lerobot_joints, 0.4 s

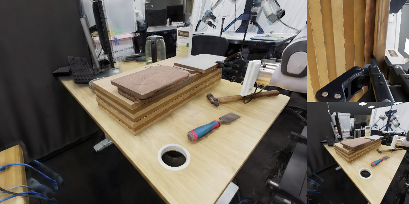R joints -4 21 -24 -155 148 90 -80, 529 -140 147, 100 9 -1, 1 -1 100, 15. Camera 164 513 357, 70 -51 -50, -61 -79 -4
{"j1.pos": -4.5, "j2.pos": 20.7, "j3.pos": -24.4, "j4.pos": -155.3, "j5.pos": 147.6, "j6.pos": 90.4, "j7.pos": -80.2, "grip.pos": 17}

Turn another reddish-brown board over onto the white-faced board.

{"j1.pos": -5.1, "j2.pos": 22.2, "j3.pos": -24.4, "j4.pos": -153.6, "j5.pos": 146.7, "j6.pos": 89.8, "j7.pos": -80.1, "grip.pos": 0}
